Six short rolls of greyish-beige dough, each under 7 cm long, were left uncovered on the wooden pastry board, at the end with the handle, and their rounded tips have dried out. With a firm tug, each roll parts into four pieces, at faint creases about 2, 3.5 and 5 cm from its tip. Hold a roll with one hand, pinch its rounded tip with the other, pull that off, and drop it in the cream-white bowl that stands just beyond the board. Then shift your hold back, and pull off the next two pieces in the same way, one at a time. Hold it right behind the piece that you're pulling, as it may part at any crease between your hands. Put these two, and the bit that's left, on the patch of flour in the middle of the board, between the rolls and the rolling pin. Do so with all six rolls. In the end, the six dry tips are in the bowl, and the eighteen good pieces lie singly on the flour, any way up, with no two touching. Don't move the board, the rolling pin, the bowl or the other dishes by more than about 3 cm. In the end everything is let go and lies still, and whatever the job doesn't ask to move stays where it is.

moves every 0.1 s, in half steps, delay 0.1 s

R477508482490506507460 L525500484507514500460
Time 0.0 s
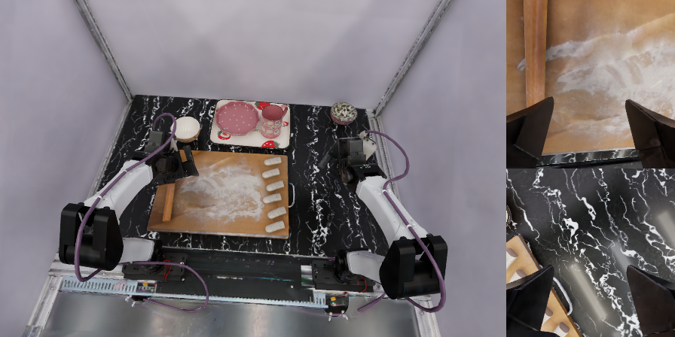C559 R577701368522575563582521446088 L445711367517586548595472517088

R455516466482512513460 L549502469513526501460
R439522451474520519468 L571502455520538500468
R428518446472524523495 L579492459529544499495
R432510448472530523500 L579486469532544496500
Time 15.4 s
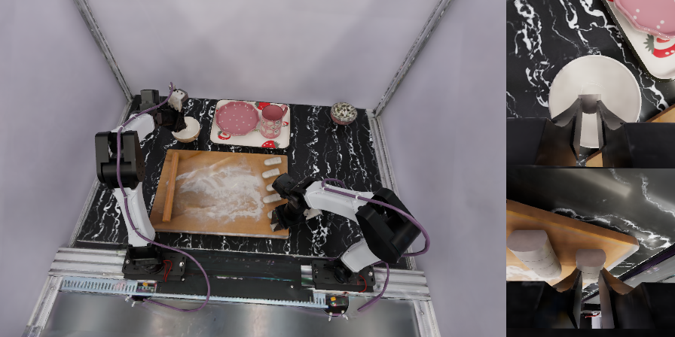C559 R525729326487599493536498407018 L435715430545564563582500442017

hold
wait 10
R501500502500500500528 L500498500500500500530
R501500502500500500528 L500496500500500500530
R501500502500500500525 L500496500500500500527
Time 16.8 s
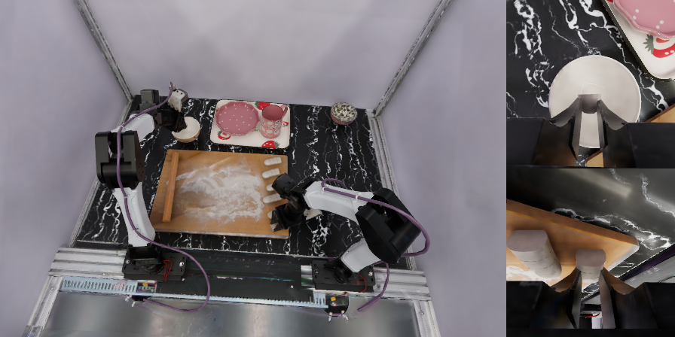C559 R525729326487599494536499407031 L435715430545563563581500442031

hold
hold
hold
hold
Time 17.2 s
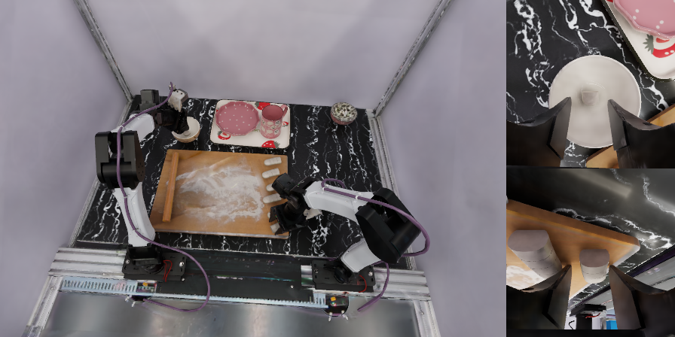C559 R525729326487599494536499407045 L435715430545563563581500442045

R510490503 L504468492
R519482506 L508440484
R526476508498498501500 L513418478
R520476507 L527418455504504499500
R511478504 L537428436506506498500
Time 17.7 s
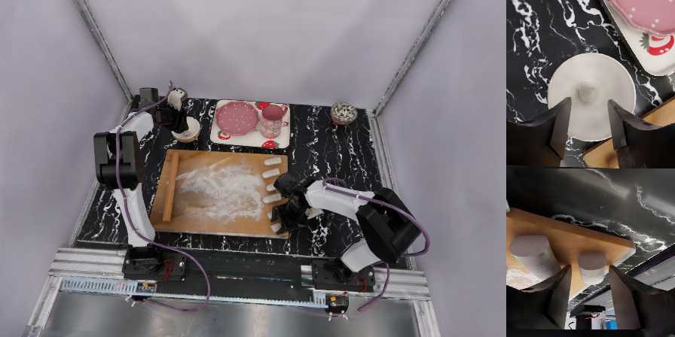C559 R528729326489599492535497406045 L436710428545564562581499442045

R500480503502496503500 L547454418504508499500
R496480505504496505500 L557486406499512498500
R496480505504498505500 L560500409499514498500
R496480505504498505500 L556504414500514497500
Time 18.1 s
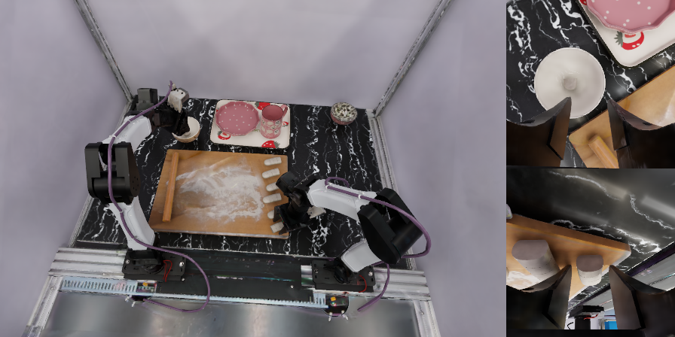C559 R529729326489599492536496407045 L441704417547563561579500439045

R495482506 L558498417505514496500
R495486506 L561492421508514497500
R498494504 L563492424508514497500
L566496424508514497500
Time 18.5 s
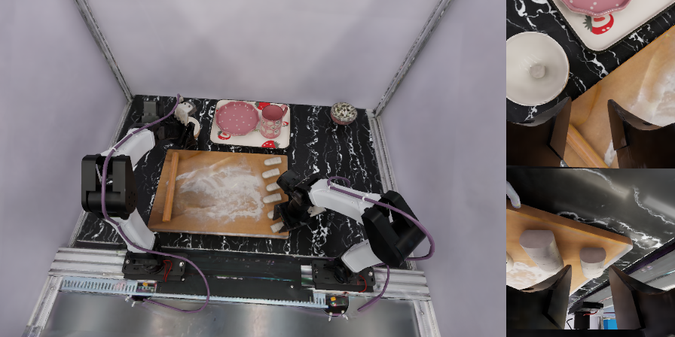C559 R528727327488599494537499407045 L448705404551564557575499434045

L565502427506512495500
L563508427505510496500
L564508428503510498500
L561508431503508498500
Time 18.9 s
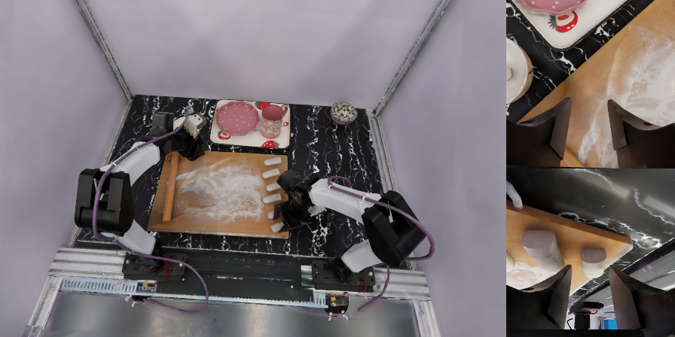C559 R528726327488599494537499407045 L460706390558562553568499427045

L559508432503506498500
L555512430503506498500
L555512430503504498500
L552512432503504498500
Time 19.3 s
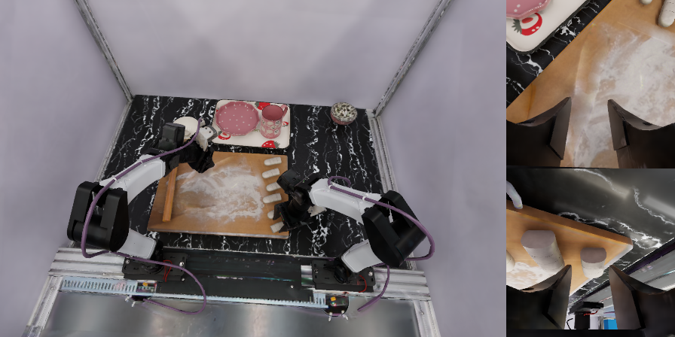C559 R528726327488599494537499407045 L468706380562561549563499422045

L552512432504504499500
L552514432504504499500
L552516432503502498500
L552516432502502499500
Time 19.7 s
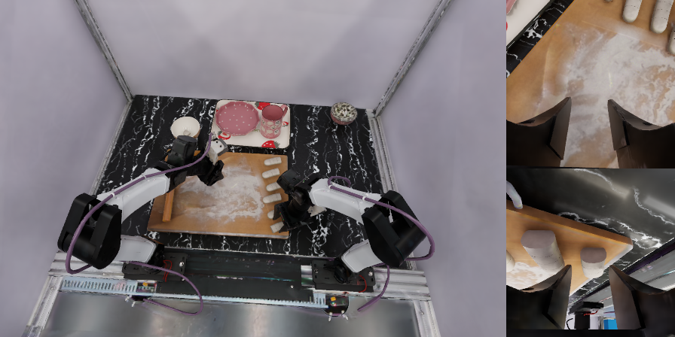C559 R528726327488599494537499407045 L478708368566561545557499418045

L550516436502500499500
L550514436503500498500
L550516436503500498500
L547516436503500498500
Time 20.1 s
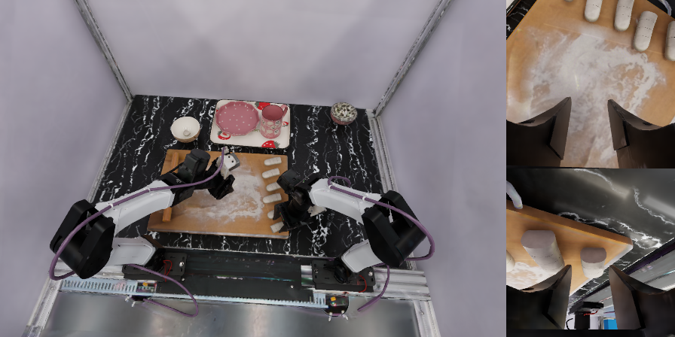C559 R528726327488599494537499407045 L488710355569560540550499414045

L548514440503500498500
L548514440503498498500
L549514439503498498500
L549514439504498495500
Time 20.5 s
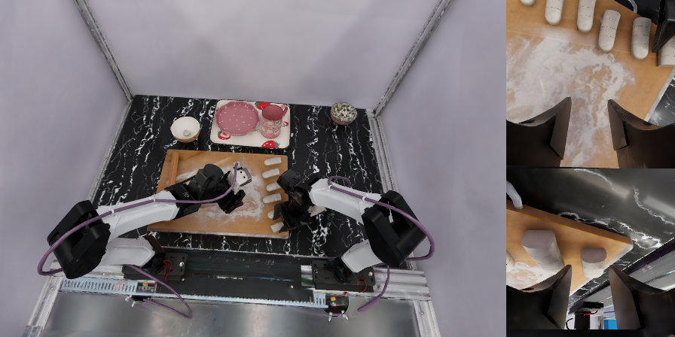C559 R528726327488599494537499407045 L496711345571560536545500411045

L548516440504498495500
L547520443502498496500
L547522443502498499500
L552524446502498499500
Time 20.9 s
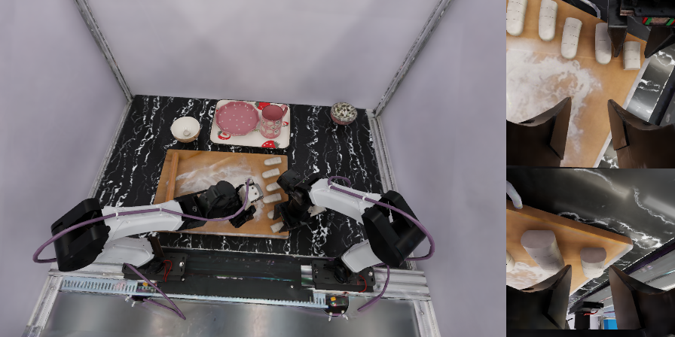C559 R528726327488599494537499407045 L505712333574559531539500408045

L559520449503498498500
L565512457504498495500
L572510487506496491500
L574508513506492488500
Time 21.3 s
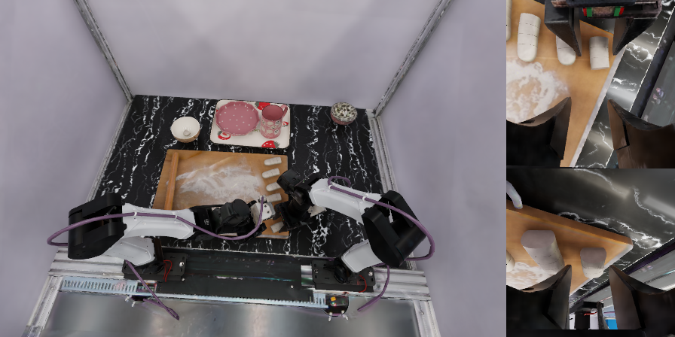C559 R528726327488599494537499407045 L512718322574562526533501406045

L569510526505490486500
L561510525504492489500
L548498522505494486500
R500504500 L536496518505494486500
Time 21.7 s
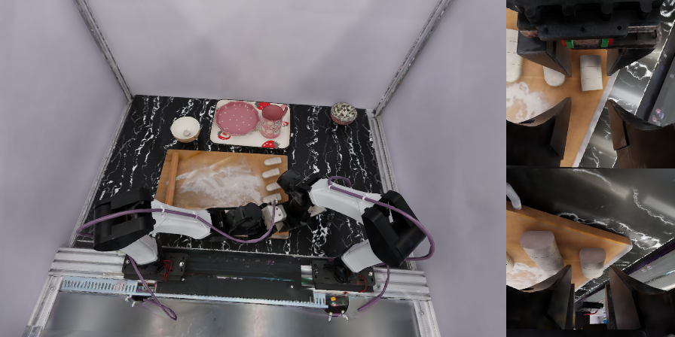C559 R528727327488599494537499407045 L521723323574562526533501406045

R500508500 L524500512504494489500
R500512500 L518506511503494490500
R500512500 L513512511502494493500
R498512501 L510514510502494493500
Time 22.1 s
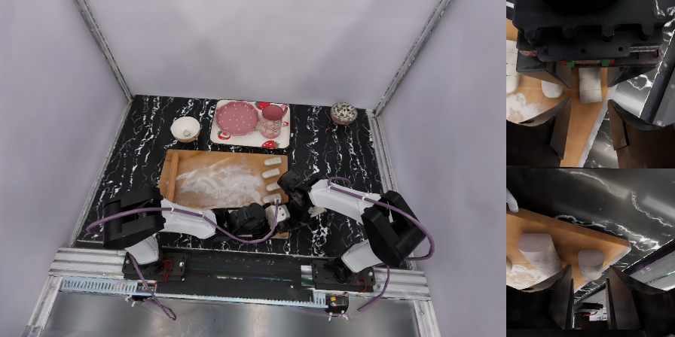C559 R529728327488599494537499407045 L524724324575560527533501406045

R498514501 L509514508502494493500
R498514501 L506518508504494495500
R500514500 L502516506502494496500
R500512500 L499512506502494496500
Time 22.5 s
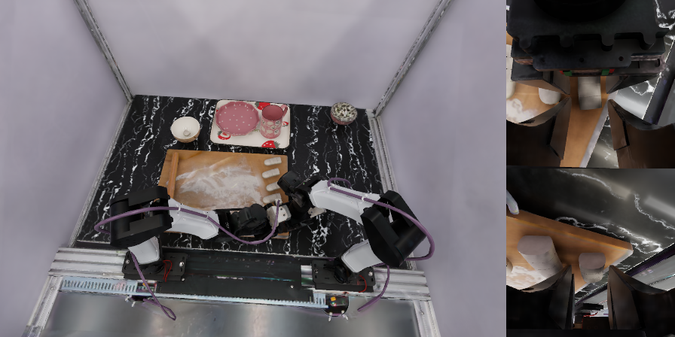C559 R528728327487599495537500407045 L525726325576559527533501406045

R500510497 L496508505500494497500
R500510497 L494508505502494499500
R502510496 L492510503502494499500
R500510497 L491510504502494499500
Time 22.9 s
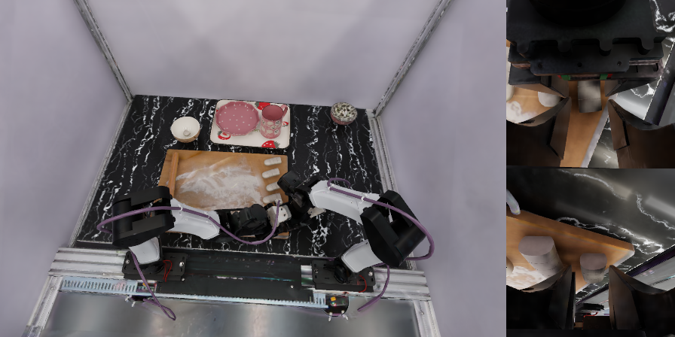C559 R528729327487599495537500407045 L526726325577558527533501406045

R500506497 L492510503500494500500
L495508504
L498504501
hold
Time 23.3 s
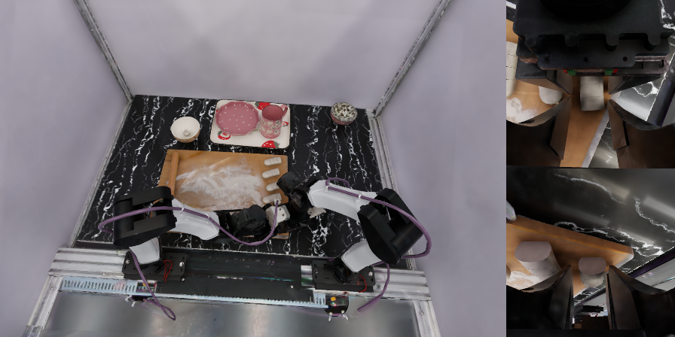C559 R529730327488599493537498407045 L525727325576558529535501407045

hold
hold
hold
hold
R500500500500500500460 L497502500500500500460
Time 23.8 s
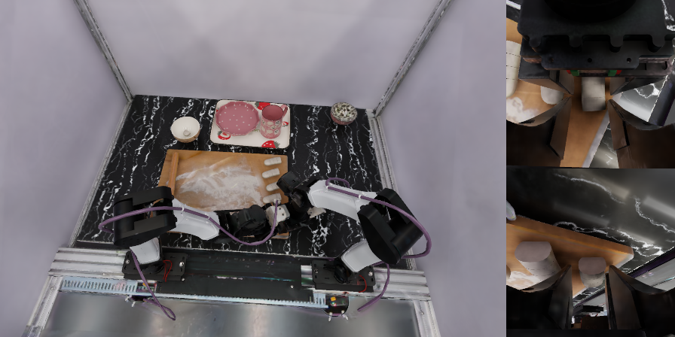C559 R529730327488599493537498407045 L525727326576557530536501407045

R501500502500500500460 L498502501500500500460
R501500502500500500468 L500500500500500500468
R498500501500500500482 L500500500501500502484
R498500501500500500482 L502500499501502502484
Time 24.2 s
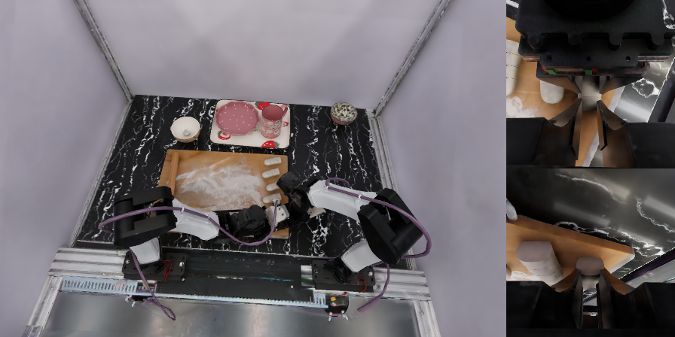C559 R528730327488599494537499407019 L525727326576557530536501407018

R498500501500500500482 L500500500500500500484
R509488506 L480480493
R517476510 L460460482
R523472511 L435448473
R535476514 L420444465
R558492515504502482490 L414452454
R575514514503504470490 L404474461496514508490
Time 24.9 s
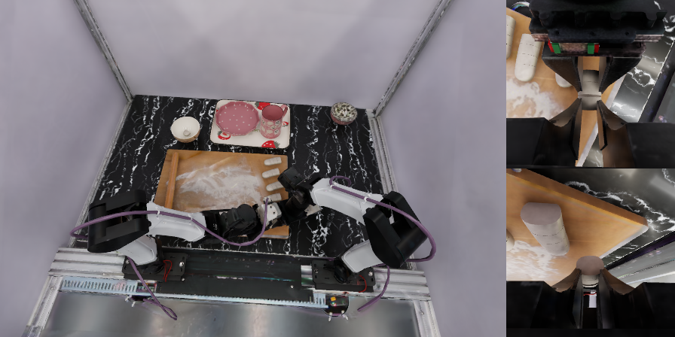C559 R521722327471595490540503408018 L518718325578553534539502408018

R592534517505508456490 L394492474494524512490
R591540515505510456490 L402500485494530512490
R543518498502500476490 L420506516496532511490
R524508495501498487490 L433516530497538512490
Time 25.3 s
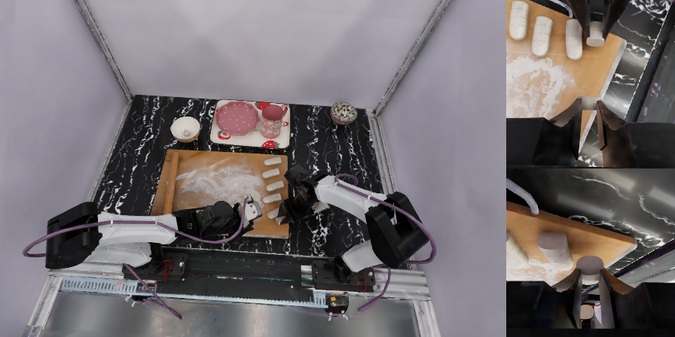C559 R530725330482598494535500406018 L504713323580553529534501406018

R516504495500498490490 L437522536497540512490
R497502490500498493490 L439518535498546507490
R479500485 L445508530498550504490
R466500480 L453502530497552500490
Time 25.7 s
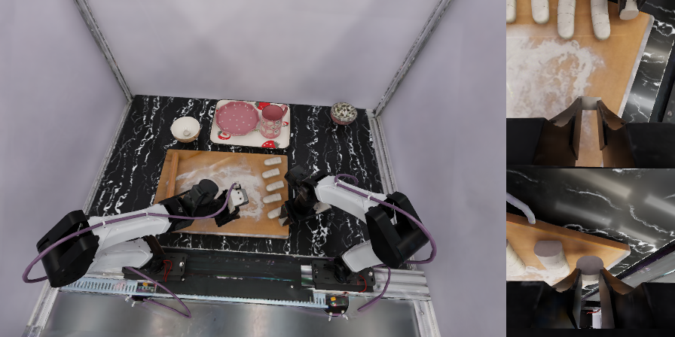C559 R532726329487599494536499407018 L493716334579558522526501404018

R469506488 L466504528498554497490
R480510500 L475508521500554493490
R487512509501506504490 L481514511500550493490
R489512508501506504490 L487510502500542490490
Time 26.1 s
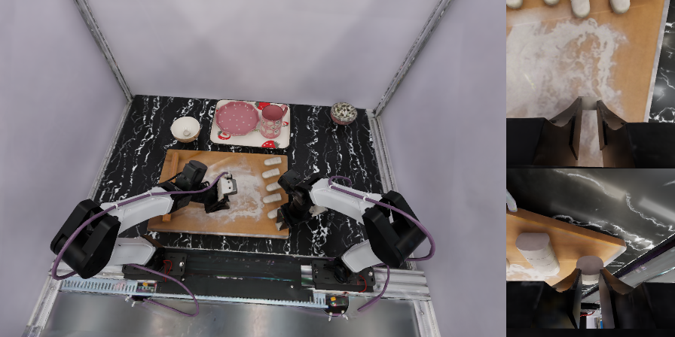C559 R530727326489599492539497408018 L485720343579561509511500401018

R489510508501504504490 L498506494502532489490
R489508508502504506490 L506504488502524489490
R489506508504504505490 L509506486500518490490
R490506507504504505490 L509506488498514491490
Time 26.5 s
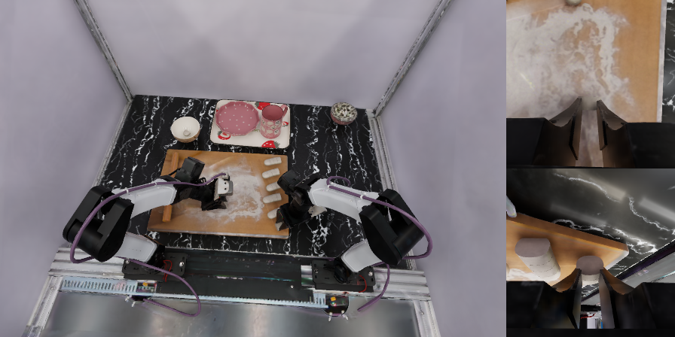C559 R530728326489599492539497408018 L483724344580560500500501400018

R490504507501504504490 L509508488497510490490
R490504507501504504490 L508510487497508490490
R490504507501504504490 L505512486496508491490
R490504507501504504490 L506510488496508491490
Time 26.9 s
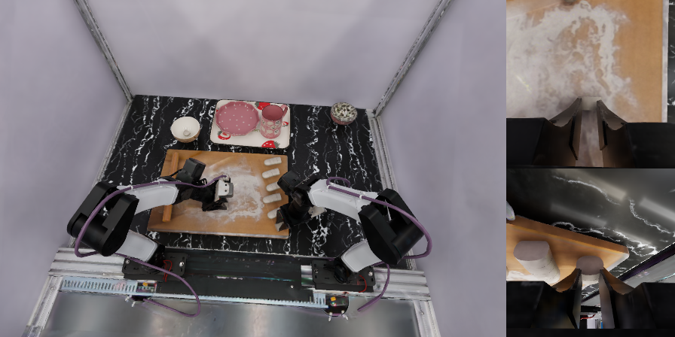C559 R530729326489599492539497408018 L483726344580560499498501400018

R490502507501504504490 L507504490496508491490
R489502505501504504490 L506498488496506491490
R491502504501504504490 L503496488497506492490
R492502506501504504490 L502496486495506494490
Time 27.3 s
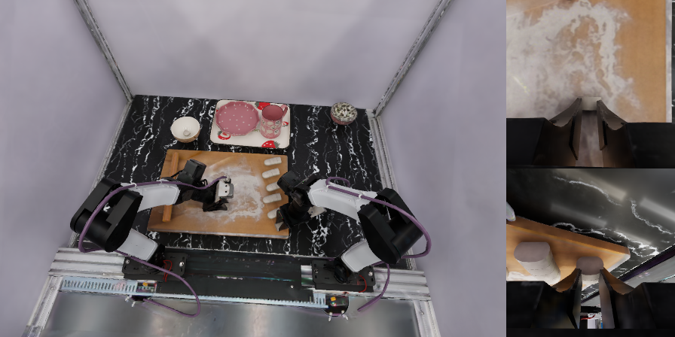C559 R529729326489599492539497408018 L483727345580559499498502400018

R491500504501504504490 L502496486495506494490
R492500503 L501496484495506494490
R494500502 L502496486494506495490
L501498487495504496490
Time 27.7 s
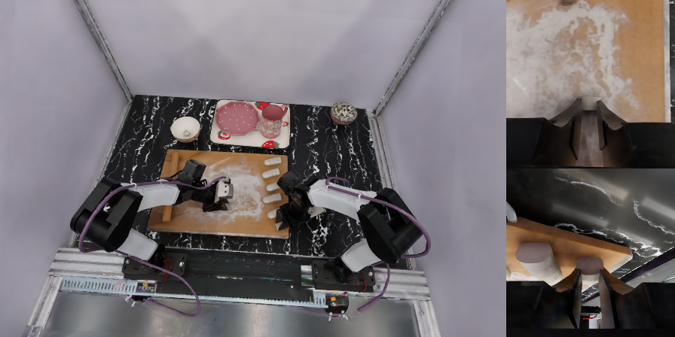C559 R529730327488599493537498407018 L484727344581558498496501400018

L501498492
L500500493
L498502494
L498502497
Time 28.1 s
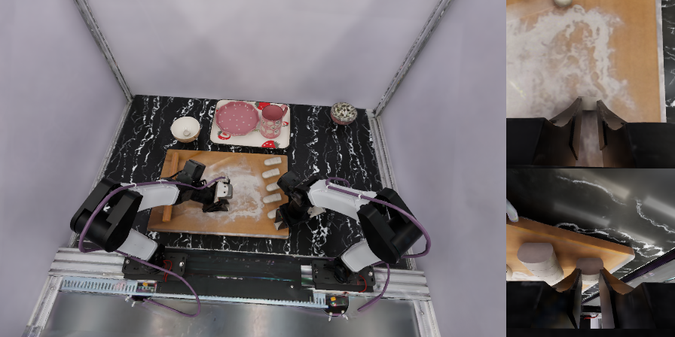C559 R529730327488599493537498407018 L484727343582557496495500400018

hold
hold
hold
hold
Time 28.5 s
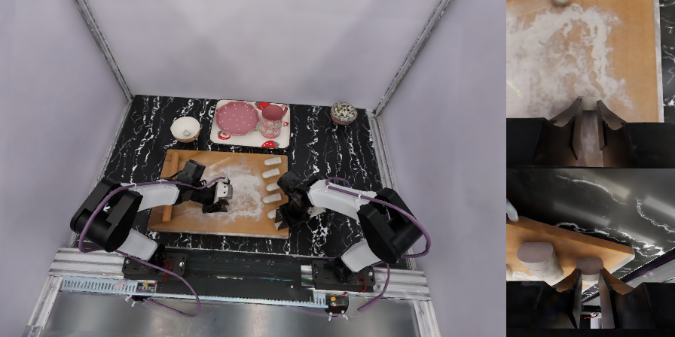C559 R529730327488599493537498407018 L484727343582557495495499400018

hold
R500500500500500500527 L500500503500500500524
R500500500500500500527 L500500503502500499524
R500500500500500500525 L500500503502500499522
hold
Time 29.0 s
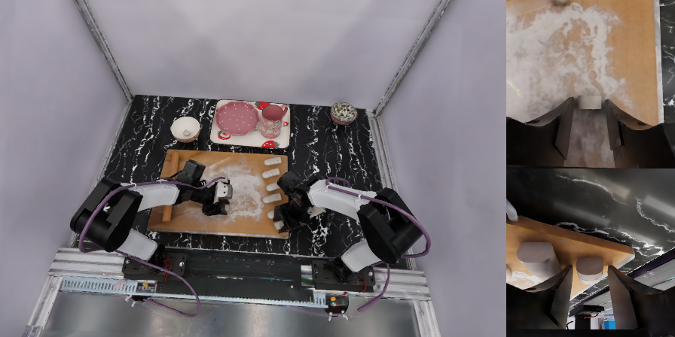C559 R529730327487599493537498407044 L484727343582557495495499400040

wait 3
R515488507502498499500 L503472500
R528476511502494499500 L503442500500498500500
R525476511502494499500 L523428488500490500500
R519476509503494500500 L547416480502482499500
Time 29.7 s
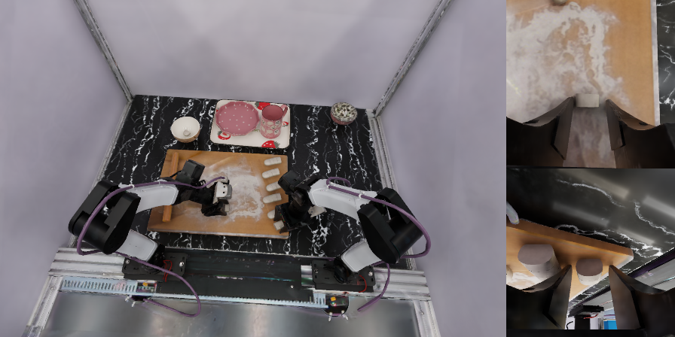C559 R531729328488599492536497407044 L483723342582557496496499400040

R505476506504492502500 L552436476500478500500
R500478507504494502500 L559466472497472502505
R499480508504496502500 L562488477496464505505
R497480510505496504500 L568500475498462504500
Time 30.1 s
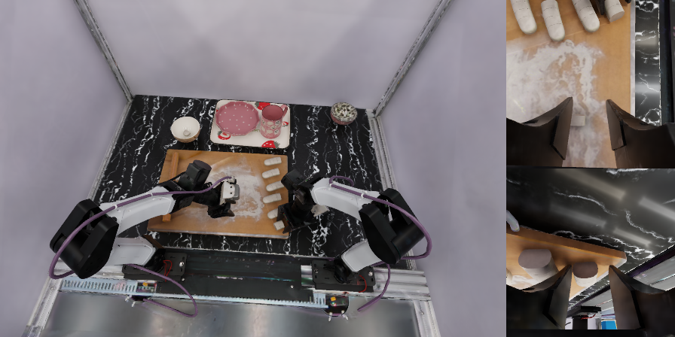C559 R532729327489599491538496408044 L493716335583556499500500400045

R496480511505498504500 L577494476501460502500
R497486510 L578486488503456498500
R498492504 L578484492505454496500
L581486492505454496500
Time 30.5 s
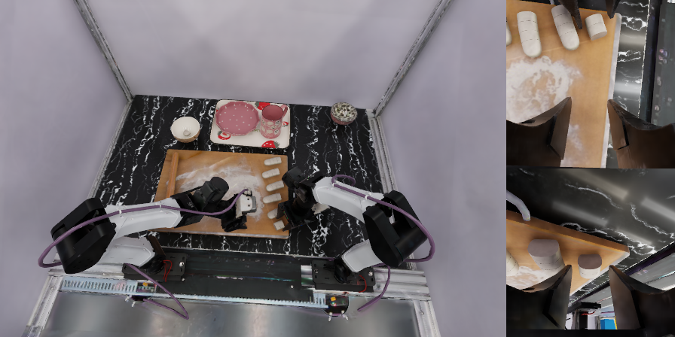C559 R531726329487599493539499408044 L502717326580560504507498400045

L588480495507452492500
L596468502509454488500
L607462523509452486500
L609464544510454483500
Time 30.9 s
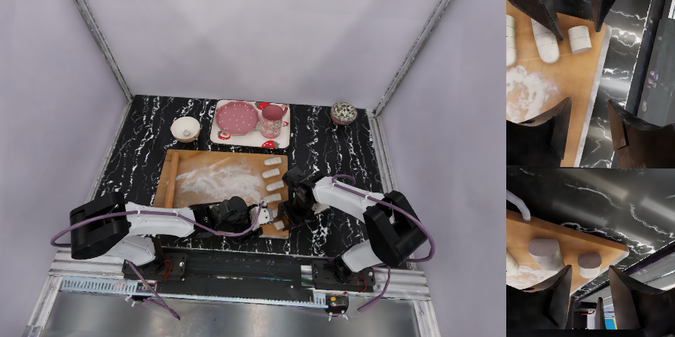C559 R532726328488599493539499408044 L512721320576564514518499402045

L604468553508456484500
L580468545508464484500
L556478533508474484500
L543486525507482482500
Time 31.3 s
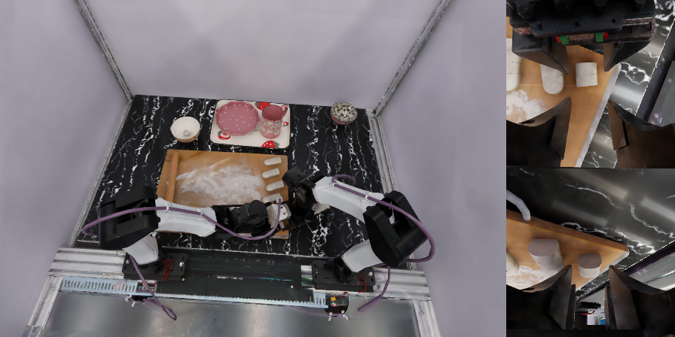C559 R532726328488599493539499408044 L523722324573564525532500405045

L537494520508486484500
R500506500 L532498516507488485500
R500510500 L528494514507490485500
R500514500 L524492512507490485500
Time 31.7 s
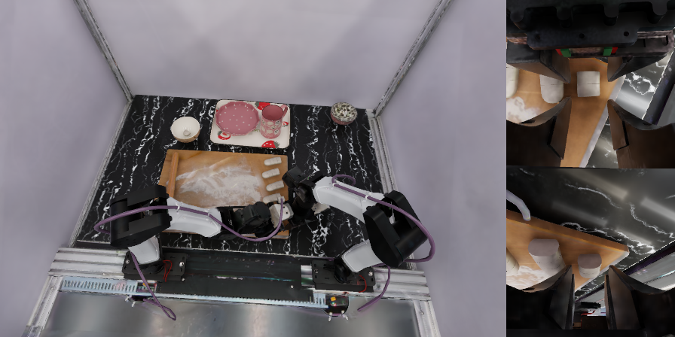C559 R532726328488599493539499408044 L525725325573563527535500406045

R500518500 L518496511506490488500
R502520499 L514502509506490491500
R504524495 L513504511506490491500
R505526494 L513502511506490491500
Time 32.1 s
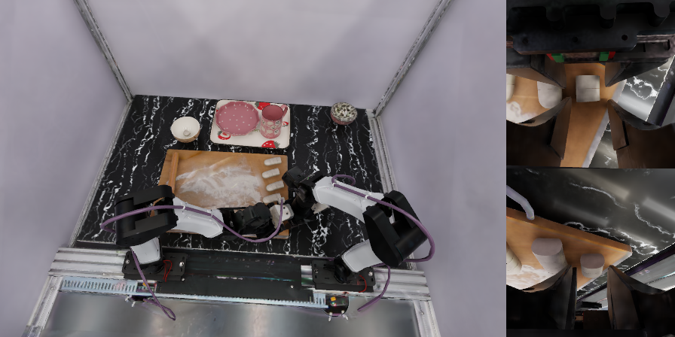C559 R531727329487599494539500408044 L526728326574561528535500406045

R506524491 L514494509506490491500
R506520491 L509496508505490494500
R506518491 L505496506504492495500
R507518490 L505496506504492495500
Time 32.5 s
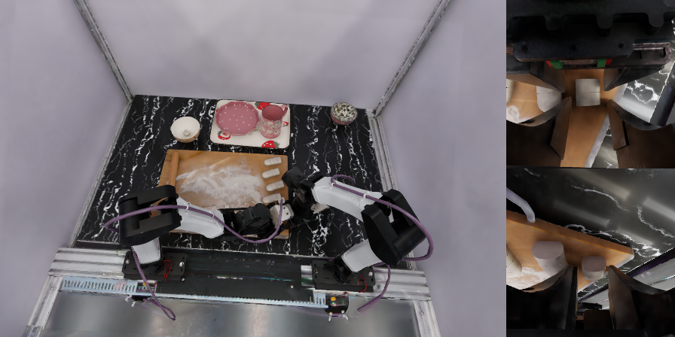C559 R531727329487599495539500408044 L527727326575560528535500406045

R507518490 L505496506504492495500
R507514490 L505496506504492495500
R504508495 L504496505503492498500
L504496502503494498500
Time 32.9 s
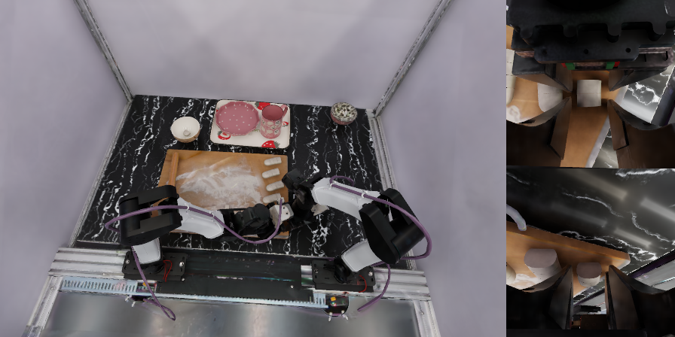C559 R532729328488599493539498408044 L528727326575559530536501407045

L504496502
L504496502
L501496502
L503496500
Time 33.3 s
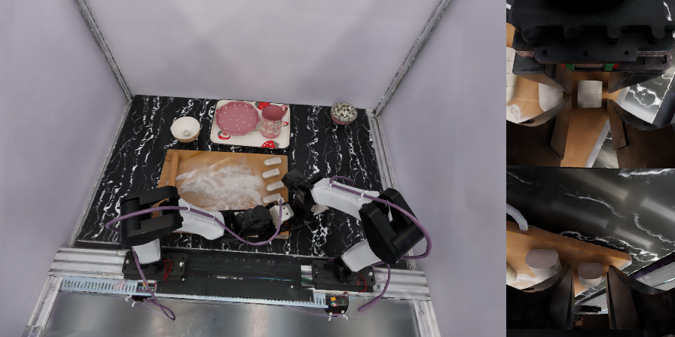C559 R532729329487599494539499408044 L528728327575558532539501408045

L503496500
L503496500
L503496500
L502496499
L502496499
L502496499
L503496500
L503496500
L502496499
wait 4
R500500500500500500460 L503498500500500500460
R502500499500500500460 L501498502500500500460
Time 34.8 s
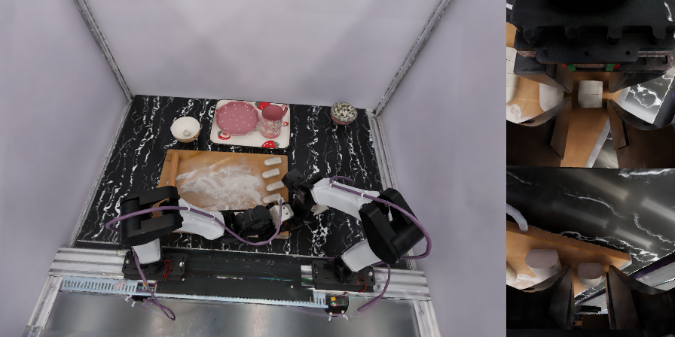C559 R532729329487599494539499408033 L528727327575558532539501408033

R500500500500500500468 L501498502500500500468
R500500500500500500482 L501498502500500500484
R500500500500500500482 L501498502500500500484
R500500500500500500482 L501498502500500500484
R510488503 L481478491
R518476507 L461458484
R524474509 L437446475
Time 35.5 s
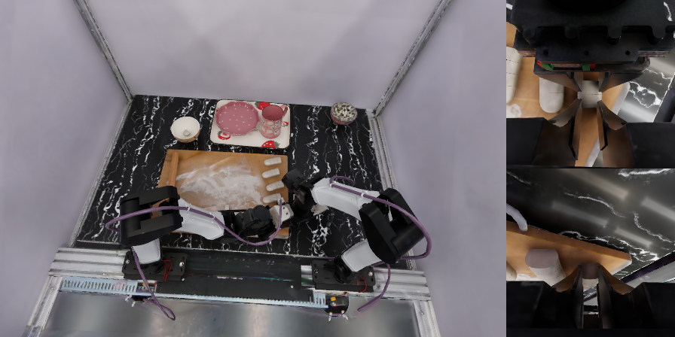C559 R530729328484598492539499408018 L527726326575558532538501408018

R535478514502500493490 L420442465
R557494520506502481490 L413452460
R574508520506504468490 L401474466498508504490
R585514522508508460490 L396490477498516507490
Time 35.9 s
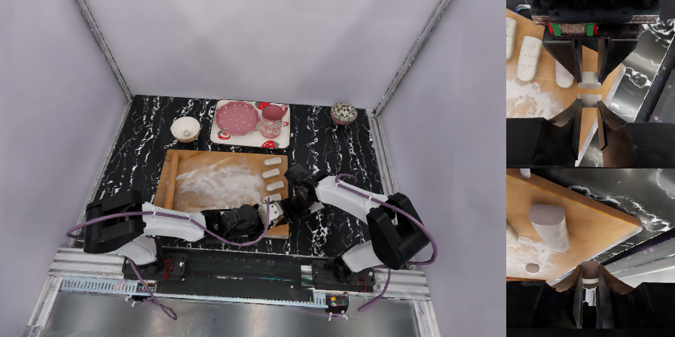C559 R528722329474596491541502409018 L518716323577554534539502408018

R541492505503500478490 L399508495496518511490
R510472500504496489490 L401530518496522515490
R494454502506496495490 L407538532496528518490
R481442504507496500490 L410540536495532516490
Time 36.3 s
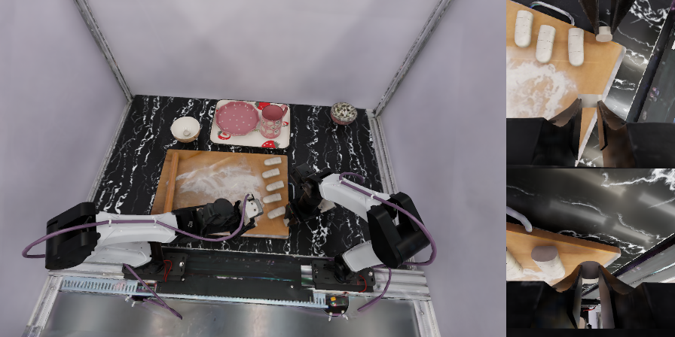C559 R536724329487599490537495407018 L505711325580552530534501406018

R462448516508496501490 L415536530495536514490
R449462522507500500490 L419534522494540512490
R441478528507502500490 L423532514494544509490
R439488532 L423528514493544508490
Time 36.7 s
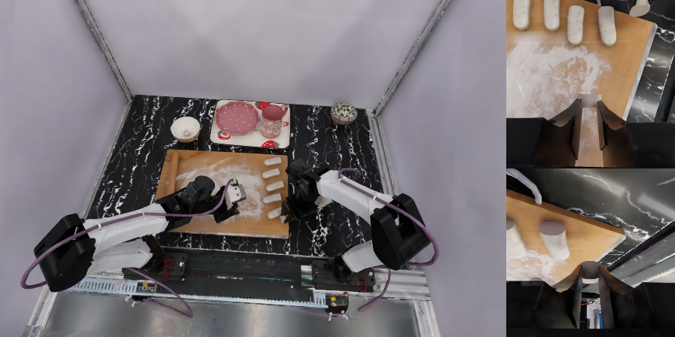C559 R530719330487599491541497409018 L490713338580555524526503404018

R437490536 L429520515492546506490
R434486541506504501490 L437510519491546502490
R421484548508504501490 L446518515493546498490
R412486550508502501490 L449534505492546496490
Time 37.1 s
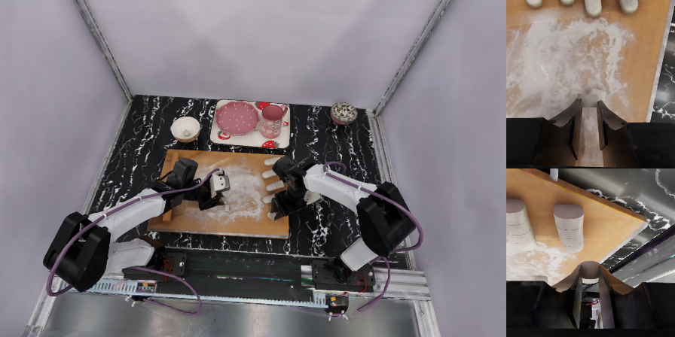C559 R523719333488599489541495409018 L480714346580558515516504401018

R407486549507502502490 L453546497490544497490
R404486548507502502490 L471532487491536494490
R406486547506504501490 L489510478494526492490
R406486544506504501490 L502496469493518490490
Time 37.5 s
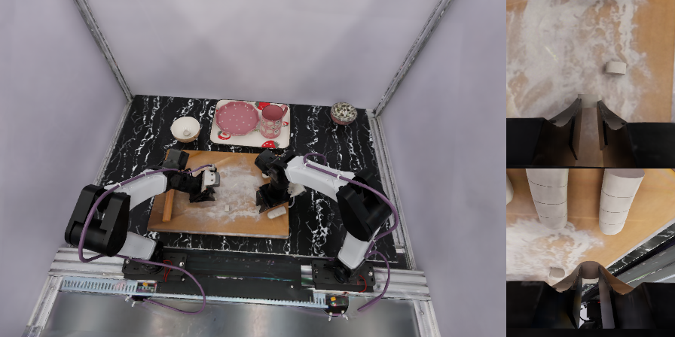C559 R509719341488599491542497409018 L472721351580560502500503400018

R412500540 L506492471491512492490
R425510533 L507492475488508491490
R439516528 L506492478488506491490
R448512524 L504494482490504493490
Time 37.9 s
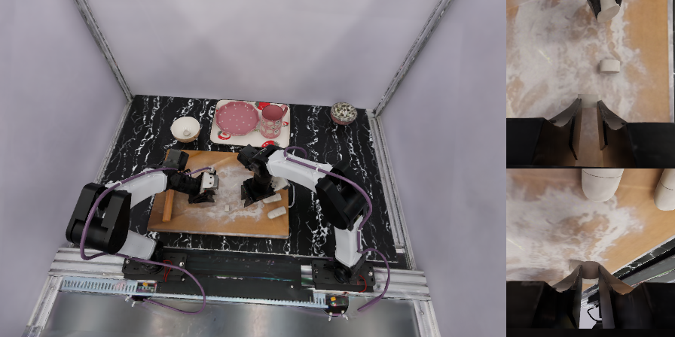C559 R498722345488599490542496409018 L472721349581559499496504400018

R460510520506502501490 L502510486492502496490
R472508516507502502490 L498520491493500498490
R479510513507502502490 L499528496
R481508511508502504490 L498532497
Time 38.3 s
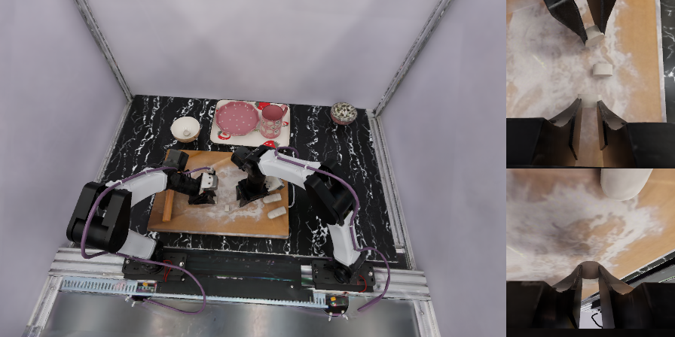C559 R495726347489599489541495409018 L473720347582557495494500400018

R483512510507502502490 L498534497
R485516506507500502490 L496534495
R488518504 L496536495
R490520503 L498534497
